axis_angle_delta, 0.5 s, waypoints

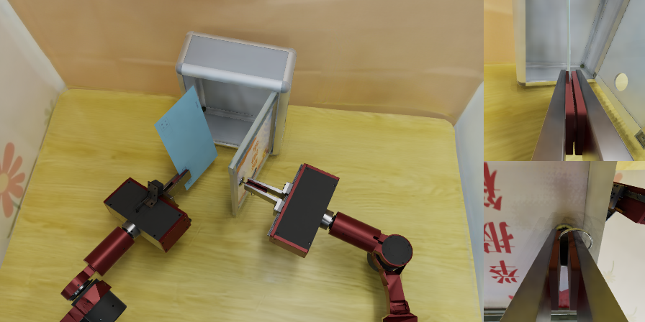R 416 -15 142, 31 95 1, -95 31 -4, 5. L 438 130 95, 87 -48 -11, -45 -87 21, 1. Camera 82 -43 919, 44 6 -89, 14 -99 0

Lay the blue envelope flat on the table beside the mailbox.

right position: 0.0 0.0 0.0; rotation: -0.12 -0.07 -0.99 0.1; gripper: 0.0
left position: -1.7 1.2 -0.1; rotation: 0.11 -0.07 0.99 0.8; gripper: 0.0
